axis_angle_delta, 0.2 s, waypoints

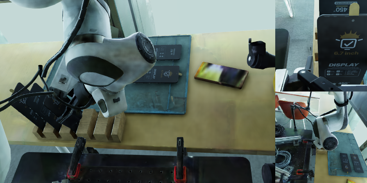R 426 207 101, -2 79 -62, 100 2 0, 88. Camera -4 -198 714, 61 25 -75, 17 -97 -19

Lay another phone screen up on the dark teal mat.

rotation: 0.61 -0.64 0.46 0.2; gripper: 4.8
